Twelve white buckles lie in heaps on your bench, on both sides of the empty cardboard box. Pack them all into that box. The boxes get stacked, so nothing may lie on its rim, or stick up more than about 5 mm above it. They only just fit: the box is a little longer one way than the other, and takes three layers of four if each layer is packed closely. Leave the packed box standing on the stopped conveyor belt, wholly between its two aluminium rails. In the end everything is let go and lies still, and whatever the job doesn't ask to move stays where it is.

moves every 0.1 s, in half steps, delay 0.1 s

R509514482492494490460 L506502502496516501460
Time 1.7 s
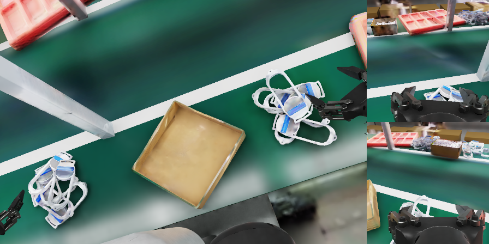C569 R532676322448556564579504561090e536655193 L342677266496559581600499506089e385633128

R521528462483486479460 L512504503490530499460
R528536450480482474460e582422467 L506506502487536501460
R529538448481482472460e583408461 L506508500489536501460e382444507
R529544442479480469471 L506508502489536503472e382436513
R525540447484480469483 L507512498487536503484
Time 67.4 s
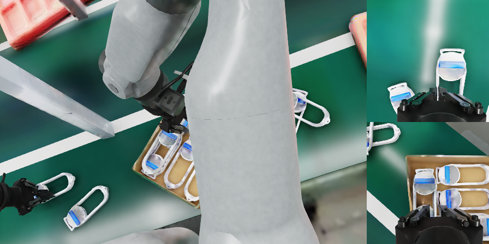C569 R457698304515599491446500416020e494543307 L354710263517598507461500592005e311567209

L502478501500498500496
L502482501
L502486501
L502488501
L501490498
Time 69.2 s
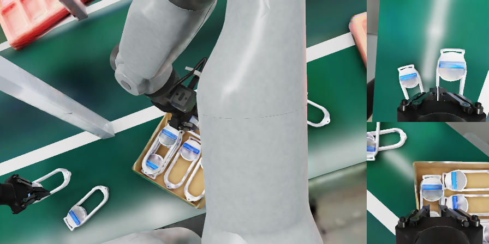C569 R464698306515599491446501416020e499542307 L361696264516598508454501589005e312562204

R553498512e516480486 L574490510501492498496e508488560
R554496515 L575496508501492498496e514484578
R555496513502502499500 L570500511500492500496
R553498512e514482485 L573502506498492499496
R553498511502502499500e504478485 L574500510500490500496e522500587
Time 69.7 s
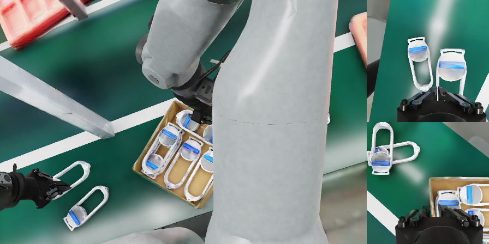C569 R477698308515599493445502416020e505539304 L378694268515598510445500584005e314561218

R556496515 L576500511500490500496e533490598
R555496513502502499500 L572500510500492500496
R553498512e512484487 L574500510500490500496
R553498511502502501500e506484487 L574500510500488500496e549496594
R556496514 L576500511501490498496e562488600
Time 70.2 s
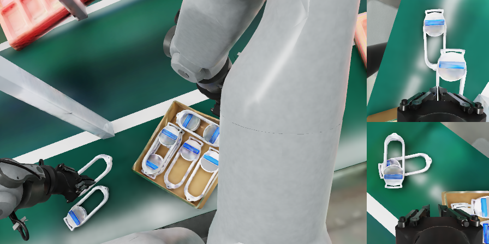C569 R489697312515599494445504417020e508535301 L396694271513598511435500576005e320563238

R555496513504502499500 L570500511502490501496
R553498512 L572502511500490500496
R553498511502502499500 L576500511501490498496
R549498509 L574500516501488498496e561514571
R545498510502502499500 L573500514500488500496e564514568
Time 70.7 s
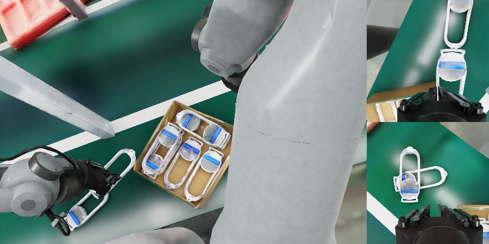C569 R503696314517599497445507417020e514533298 L413694273512598512427500568005e334565258

R537500510 L572500518502490501496
R530500510502502499500e536504491 L575500514502490499496
R525500509e538504492 L572500516501490498496
R519500507504502501500 L572500516501490498496
R517500507 L574500518502490501496e548552538
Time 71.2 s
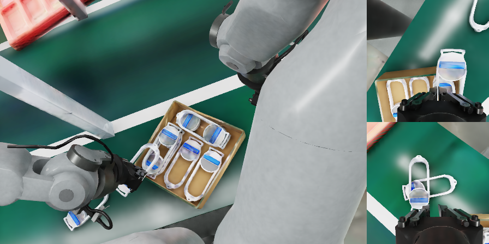C569 R510696316518598498444509418020e520534297 L431694276510599514420500561005e348570273

R513500504 L573502514500492500496e542562535
R508500502 L550502508
R506500502 L539500509501496498496
R505500504 L539500509502494501496e519546514
R503500503502500499500e520504495 L545500508e518558511
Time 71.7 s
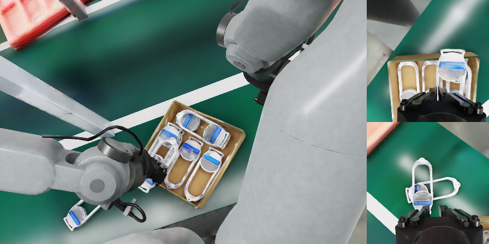C569 R513696317518598499444509418020e522533296 L443694279509598515417499556005e357579279

R503500503e520506495 L532502503
L526500505499498498496
L524500504e508534502
R502500501 L521500506500498500496e506540502
L520500501
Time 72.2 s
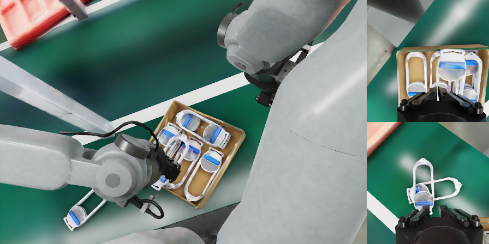C569 R513696317518598500444510418020e524534295 L450694280509598515416500554005e360588281

L516500502
R502500501 L514500502501498498496
L513500504e506520502
L514500502e508520502
L514500502
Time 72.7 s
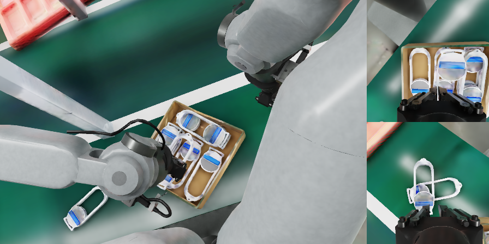C569 R514696317518598500444510418020e525534295 L453694281509598515415500553005e361592281

L508500502
hold
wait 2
R515514492502502501495 L502516501500498500496
R527528485502502501495 L502528501500496500496
R534542474 L501538498
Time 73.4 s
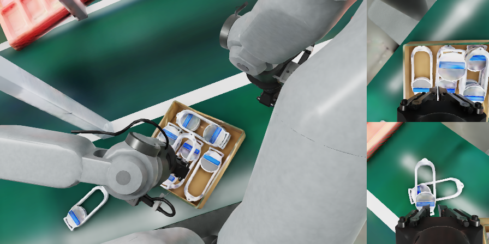C569 R515697317518598502444512418018e526535296 L455696281510598515415500552005e362594282

R532548476e542544514 L502538499
R526550480e544550514 L500534500
R514550487 L500530500
R508542494 L500526500
R505536497e524538511 L501524498
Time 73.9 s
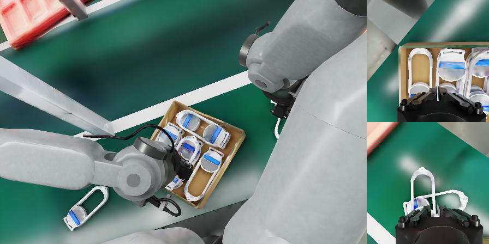C569 R522708313518598501443511418016e533544299 L455704281509598515414500552005e364599282

R504526499e526532505 L500518500
R501522498 L500514500
R500512500500500500485 L502508501501498498514
R499506502500500500485 L502504501501498498510
R499502504500500500492e514508495 L500500500500500500508e503492503
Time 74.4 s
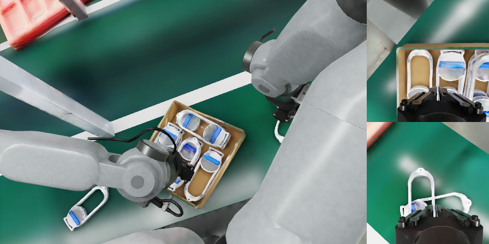C569 R523713313518598501443511418007e536550300 L455707281510598515414501551010e364601281

Re516506494 Le505490504
R498484501 L498476501
R498466499 L495452496
R494446498499512502497 L477442494501502498506
R490436497499522502496 L458448488500504500506
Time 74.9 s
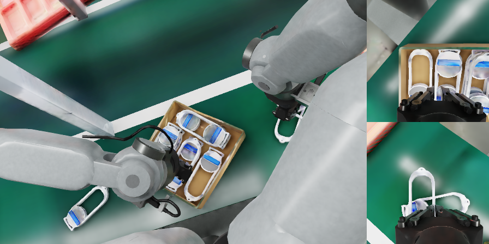C569 R523710313518598500443511419005e538548298 L454703281509598515414500551014e364598282

R493456504502516501496 L467472491500504500505
R496482505 L491488495
hold
hold
hold
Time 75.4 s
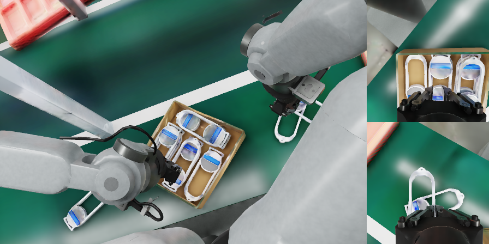C569 R521702313517598499435511425005e540542293 L449697279510598515415501553020e357593279

hold
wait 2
R484480491498514501496 L472494494
R467460483498528501496 L444488486500504500500
R449460482499532502496 L428490484499506502500
R444470478499532502496e465472501 L431494481499508502500
